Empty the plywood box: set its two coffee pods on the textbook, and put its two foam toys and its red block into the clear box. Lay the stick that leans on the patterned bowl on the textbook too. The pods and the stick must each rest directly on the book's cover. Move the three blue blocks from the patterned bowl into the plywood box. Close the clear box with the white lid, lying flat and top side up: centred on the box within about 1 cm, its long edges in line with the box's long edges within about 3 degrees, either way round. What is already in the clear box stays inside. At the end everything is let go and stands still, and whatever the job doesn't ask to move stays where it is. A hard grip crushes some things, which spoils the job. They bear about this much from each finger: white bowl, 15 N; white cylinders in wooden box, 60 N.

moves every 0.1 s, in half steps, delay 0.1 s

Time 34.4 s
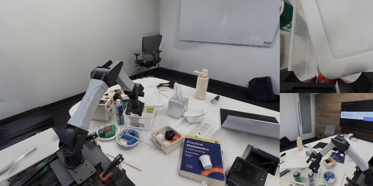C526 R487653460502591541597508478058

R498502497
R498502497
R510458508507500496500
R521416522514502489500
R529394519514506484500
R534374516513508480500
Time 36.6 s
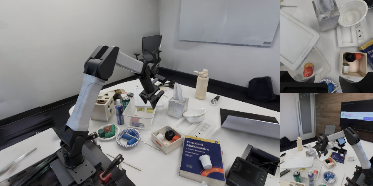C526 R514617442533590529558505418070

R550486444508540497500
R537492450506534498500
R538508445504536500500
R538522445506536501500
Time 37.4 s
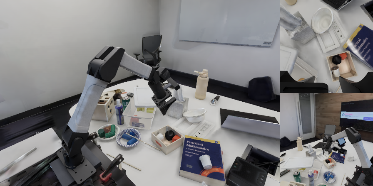C526 R530620431545587522528510404070

R522572441503538508500
R519578445505540504500
R511564455505534504500
R499564458502528506500
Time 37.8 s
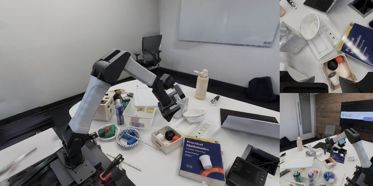C526 R536628425550585518511514402070

R497560469502522506500
R494560473500518504500
R492558469499516506500
R491548470497514507500
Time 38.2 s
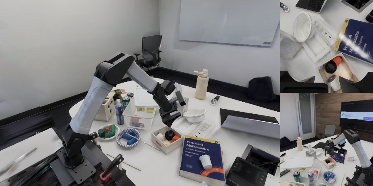C526 R538635424552584516502517401070

R492540472497510507500
R491536475497508507500
R489536476497506507500
R489538476497506507500
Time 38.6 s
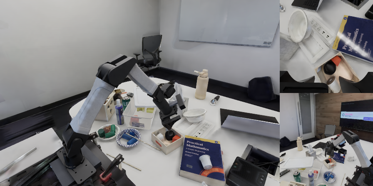C526 R538638423552584514500517401070

R489538476497506507500
R488538474497506507500
R488532474497506507500
R487526475495506508500
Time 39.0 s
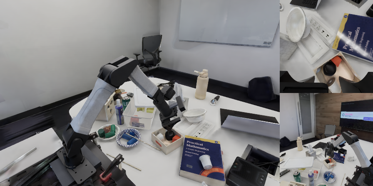C526 R538641423552584514499517401070

R488522474497504507500
R489520476497504507500
R489520476497504507500
R488520477497504507500
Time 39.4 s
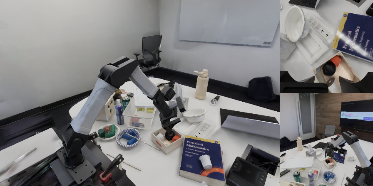C526 R538642423552585514499517401070

R488516481497504507500
R492512488
R495504496
R496502498
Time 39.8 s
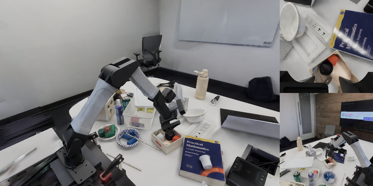C526 R537644420550586512497516401070

R496502498
hold
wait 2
R496526498501504502500
R493548497502508503500
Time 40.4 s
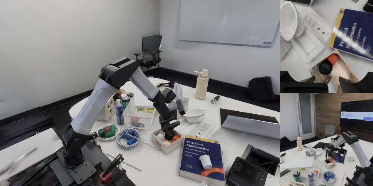C526 R537644420550586511496515401070

R493548497500508504500
R500546500501506502500
R513534509504504495500
R519528511506502491500
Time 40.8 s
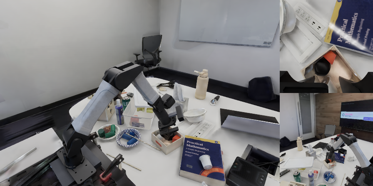C526 R535653419547588510492515401070

R514522507503502493500
R513518506503502493500
R517514508505502492500
R516516506503502493500
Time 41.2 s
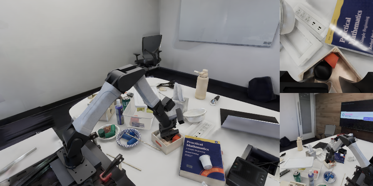C526 R537657421550586512492518402070

R512516504501502494500
R512512504
R519506507502500492500
R526498512504500488500
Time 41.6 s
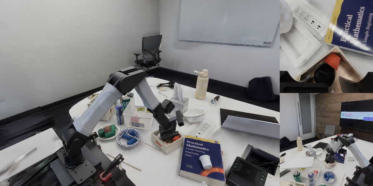C526 R537660421551585512492518402070

R525496513504500488500
R517496508502500492500
R512496504500500493500
R512494504501500494500
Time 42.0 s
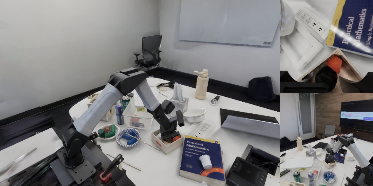C526 R539661422553584514492521402070

R511494502
R509496504
R508496502
R507498500
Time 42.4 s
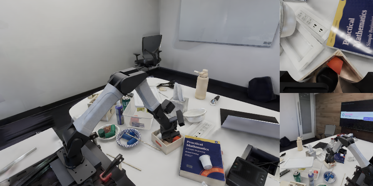C526 R540660422554583514492521403070

R506498501
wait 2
R504498502
R504496502
R504496502
R504496502
R504496502
R504496502
R502496503
R502496503
R504496502
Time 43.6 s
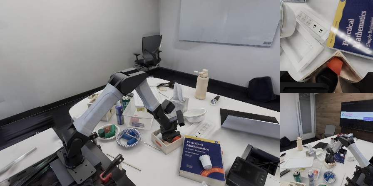C526 R540660422555583514493521403070

R502496503
R502496503
R502496503
R502496503
R502498503
R502496503
R502498503500500500493
R501498502500500500493
R501498502500500500487
R497502499500500500487
R497502499500500500487
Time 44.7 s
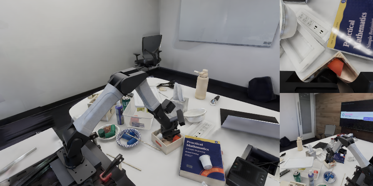C526 R541660422555582514493522403052

R497502499500500500487
R497502499500500500487
R497502499500500500487
R497502499500500500493
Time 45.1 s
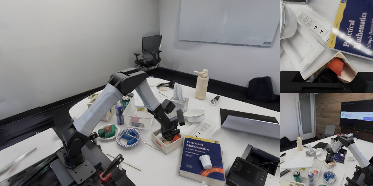C526 R541660422555582514493522403046

R496502498498500501493
R496502498498500501493
R496502498
R496502498
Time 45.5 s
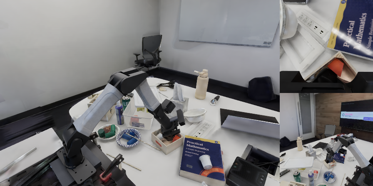C526 R541660422556582514493522403046

R496502498
R496502498
R496502498
R496502498
R496502498
R496502498
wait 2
R498502497
hold
R503464505503500498490
R509428513507498496490
R503404512508498497490
R505384518511496498490
R502362522511488498490
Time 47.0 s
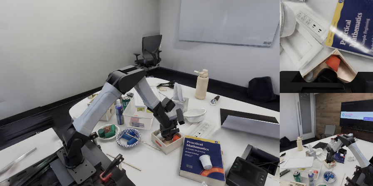C526 R539658421553584512492519402046

R497354525509482499490
R501358528506468494490
R511364536504458488490
R515368542504450483490
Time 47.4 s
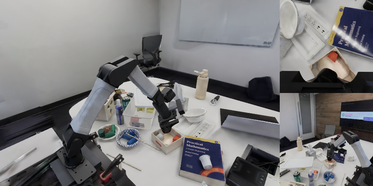C526 R535642419547587512496516401046

R513368546503446482490
R507368552503444482490
R501368561503442479490
R492372569505440478490
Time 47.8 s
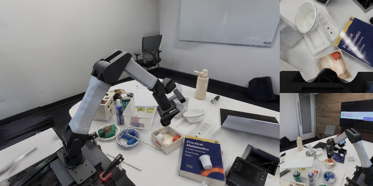C526 R533631420544588518518511402046

R484378572505442478490
R481384574505442478490
R477390576505444478490
R472396579505444478490
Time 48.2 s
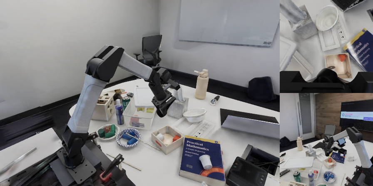C526 R528619428540587527548505412046

R468402580505444475490
R465414582505444475490
R462426581507446477490
R462446581505446478490
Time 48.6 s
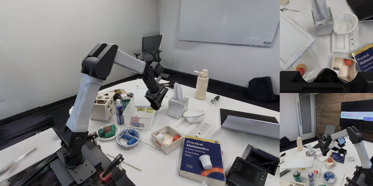C526 R520614438537586535570499429046

R461462580503448479490
R462476581505448478490
R464490580506450480490
R475496557503462486490
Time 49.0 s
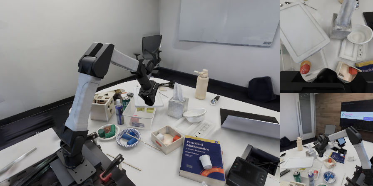C526 R512613448534584542585491449046

R479518537499470491490
R487534527500478493490
R488542522500480496490
R479546516496482498490
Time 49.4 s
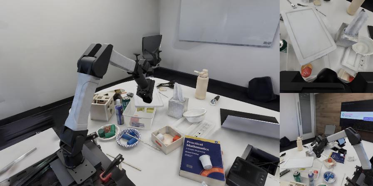C526 R511613454534581548590486460046

R483536514497486499490
R487528513498490501490
R492524510499492503490
R494526509499494503490
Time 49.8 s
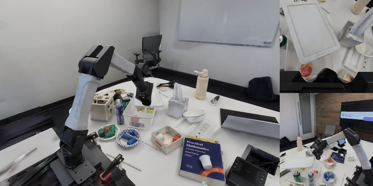C526 R509618454532582547592484465046

R493526512499494503490
R493526512499494503490
R495526510
R494518513
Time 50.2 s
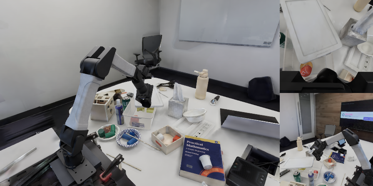C526 R509621454531583546593484466046

R493510512
R492510510
R492508510
R492508510
R492510510
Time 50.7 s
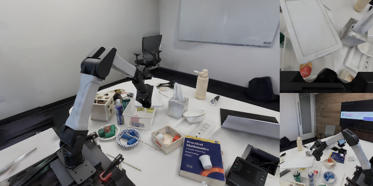C526 R509622455531583546593484466046

R493510507
R493508504
R497504502
hold
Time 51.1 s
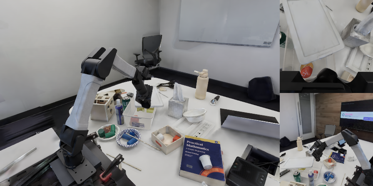C526 R508623456530583547593485468046

hold
hold
R496526498496500505490
R491552496494498509490
R487572499491496513490
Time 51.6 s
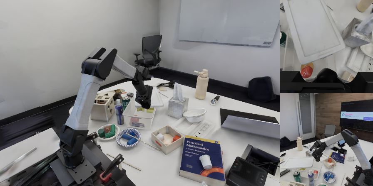C526 R508625455528584547594486469046

R484574501494496513490
R484570505499494513490
R486560511500494512490
R487542506501496509490
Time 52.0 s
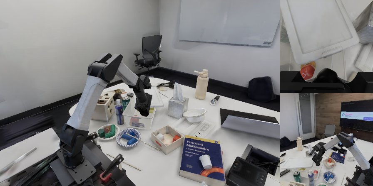C526 R505639455521587544595491471046

R490538506501496509490
R494528509503498505490
R494530509502498506490
R494528506502498506490
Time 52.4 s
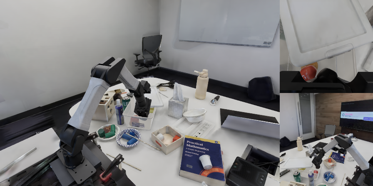C526 R503647455516588544596496473046

R496518505
R500508512
R501504513506498501490
R501508513506498501490
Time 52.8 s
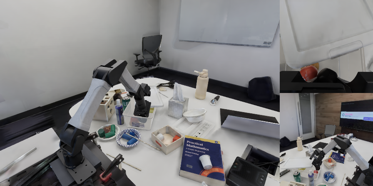C526 R501651455513589544597498474046

R500510512
R499510510504498502490
R499510513
R500506512
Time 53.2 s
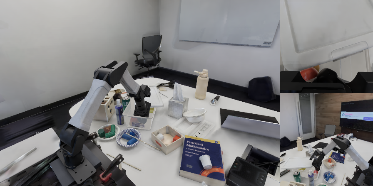C526 R501653456512588546597499475046

R501500509
R505494511
R506490513
R506490513
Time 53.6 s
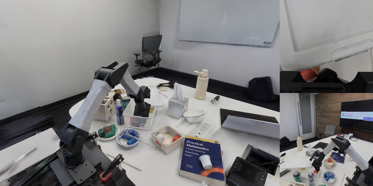C526 R500655456511588546597500476046

R506490513
R506490513
R506490510
R508490512
R505492508
R504494507
hold
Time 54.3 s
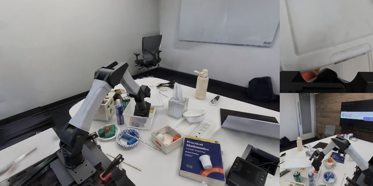C526 R501654457512588547597500476046

hold
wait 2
R499500498501500502516
R499500498501500502516
R499500498501500502512
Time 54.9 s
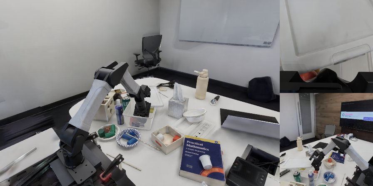C526 R501653458512587547597500476057

hold
hold
hold
hold
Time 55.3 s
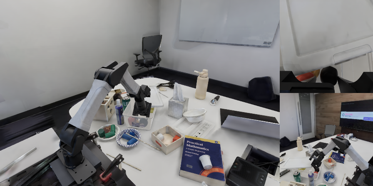C526 R501653458511587548597501476061

R507456507507500496500
R512412519513500494500
R506390517513498494500
R502374515514498496500
R508360505510506496493
R510360489502516499493
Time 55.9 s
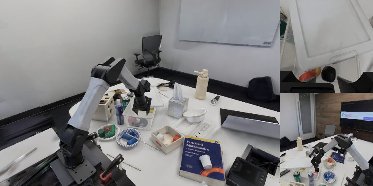C526 R501645459511586550597501477061

R536366470500528496490
R566366462500538488494
R586386449500542486500
R596406443499542484500
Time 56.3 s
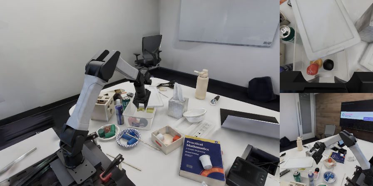C526 R502628454513588545594502467045

R585426441498538485500
R577446439494536487500
R574454438495534489500
R577456442497532488500
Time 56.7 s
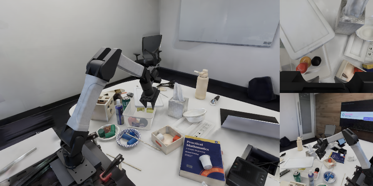C526 R514623444524590538587498451045

R577468439496532486500
R573482436494532487500
R569496434494532490500
R551496453495524492500
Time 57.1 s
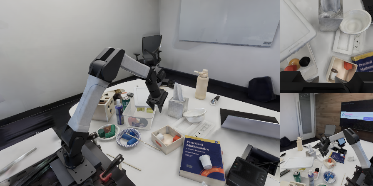C526 R523623436531590532580494440045

R551508450495526492500
R554522447493528493500
R559536436491530494500
R560552426490534492500
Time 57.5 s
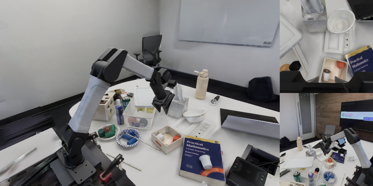C526 R532623429539588526570490429045

R560558426492534491500
R546558430490532492500
R521572439489528498500
R505576452489522502500
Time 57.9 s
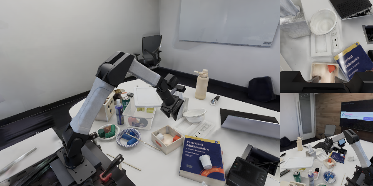C526 R544628422549585520558486419045

R496572460490516504500
R493562464490514504500
R495548466492512503500
R493542467490510504500
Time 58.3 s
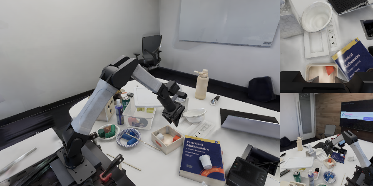C526 R545636420551584517553485416045

R489540469492508505500
R491542470492506505500
R490542473492506505500
R489542471492506505500
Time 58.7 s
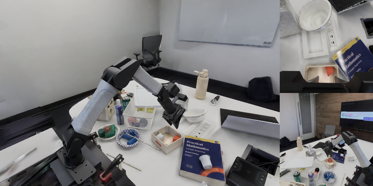C526 R545639419551584516551484416045

R489542471492506505500
R490534473493506504500
R489528471492506505500
R489524471492506505500
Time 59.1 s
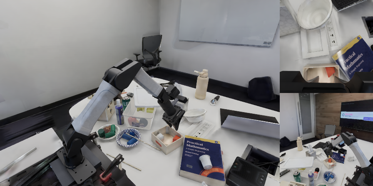C526 R545642419551585515551484416045

R489524471493506504500
R490524473493506504500
R489524471492506505500
R492520477493504504500
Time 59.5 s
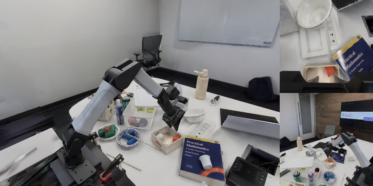C526 R545642419551585515551484415045

R492512484495502503500
R492506491
R496502498
hold
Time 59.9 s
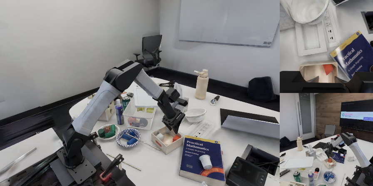C526 R544645416550586511550483415045

hold
hold
R501524497497504499500
R500544493497506499500
R498544494497506499500
